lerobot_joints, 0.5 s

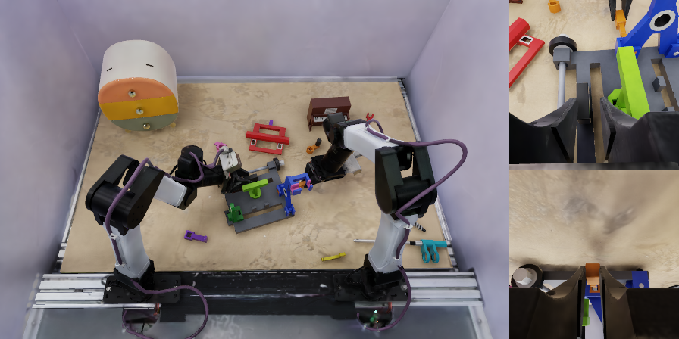R joints 12 110 72 -52 -14 84, 310 -160 37, -8 24 -97, -95 -30 0, 15. L joints -25 107 35 51 48 17, 314 28 63, 25 -94 -24, -97 -26 -1, 25. Camera -162 13 966, 49 -1 -87, -1 -100 0
{"right_j1.pos": 12.2, "right_j2.pos": 110.2, "right_j3.pos": 71.6, "right_j4.pos": -52.3, "right_j5.pos": -14.4, "right_j6.pos": 84.3, "right_grip.pos": 16, "left_j1.pos": -24.6, "left_j2.pos": 107.1, "left_j3.pos": 34.9, "left_j4.pos": 51.3, "left_j5.pos": 48.2, "left_j6.pos": 17.3, "left_grip.pos": 27}

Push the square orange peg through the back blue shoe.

{"right_j1.pos": 12.2, "right_j2.pos": 110.2, "right_j3.pos": 71.6, "right_j4.pos": -52.3, "right_j5.pos": -14.4, "right_j6.pos": 84.3, "right_grip.pos": 0, "left_j1.pos": -26.6, "left_j2.pos": 112.0, "left_j3.pos": 37.7, "left_j4.pos": 53.2, "left_j5.pos": 44.5, "left_j6.pos": 15.0, "left_grip.pos": 27}
